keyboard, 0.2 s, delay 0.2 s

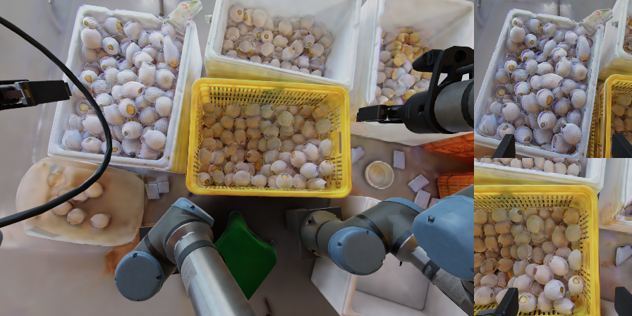R 347 476 153, 0 98 22, 100 1 -3, 88. L -307 350 149, -4 88 47, 100 -1 10, 88. Camera 1071, 4 99 12, 100 -4 0

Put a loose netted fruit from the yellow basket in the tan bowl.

R> a3 f50 s16 k5 e2
